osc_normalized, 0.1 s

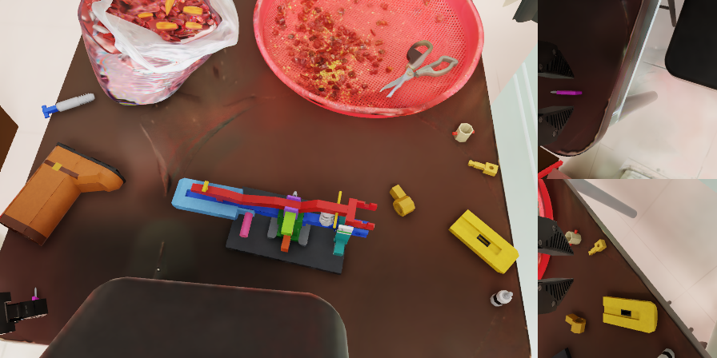R 441 -492 180, 34 37 -87, -74 68 0, 28. L 175 372 54, 23 10 -97, -35 94 2, 34. Camera 73 -45 819, 45 4 -89, 9 -100 0

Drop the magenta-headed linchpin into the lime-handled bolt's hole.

[0.000, 0.000, 0.000, 0.000, 0.000, 0.000, 0.46, -0.007, 0.002, -0.008, 0.000, 0.000, 0.000, 0.37]
